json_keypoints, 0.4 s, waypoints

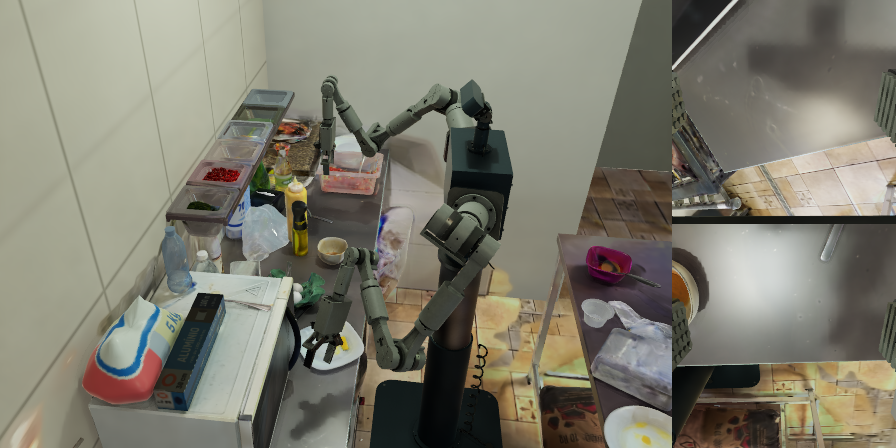R 456 -425 293, 0 -2 -100, -3 -100 2, 81. L 359 431 150, 23 46 -86, -48 -72 -51, 81. Camera 146 1552 1404, 12 -82 -56, -99 -14 0
{"right": {"points": [456.0, -423.1, 413.2, 457.2, -374.8, 292.4, 454.0, -475.3, 294.1]}, "left": {"points": [331.2, 376.7, 253.0, 334.8, 395.2, 124.2, 382.7, 467.5, 175.2]}}

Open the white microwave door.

{"right": {"points": [456.1, -423.1, 413.4, 457.2, -374.8, 292.6, 454.1, -475.3, 294.2]}, "left": {"points": [294.2, 333.3, 210.2, 321.8, 401.2, 105.5, 385.7, 410.3, 165.3]}}
